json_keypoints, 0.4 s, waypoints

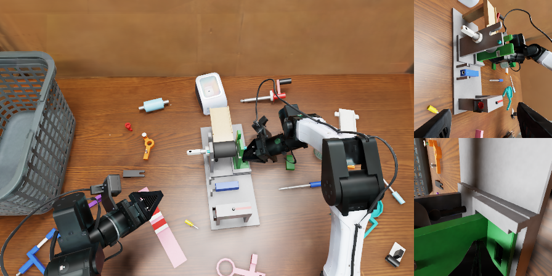R 401 -74 45, -7 84 -54, 7 -53 -84, 0. L 219 169 203, 62 -64 -45, 4 -54 84, 60. Camera 20 36 866, 48 0 -88, -2 -100 -1
{"right": {"points": [408.4, -174.6, 109.4, 399.9, -68.5, 53.2, 401.2, -79.2, 36.4]}, "left": {"points": [144.2, 246.5, 256.7, 220.7, 147.9, 236.5, 217.3, 191.1, 169.6]}}

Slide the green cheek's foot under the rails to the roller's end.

{"right": {"points": [404.4, -163.3, 106.2, 393.9, -56.7, 51.2, 394.9, -67.2, 34.3]}, "left": {"points": [144.2, 246.5, 256.6, 220.6, 147.9, 236.4, 217.2, 190.8, 169.8]}}
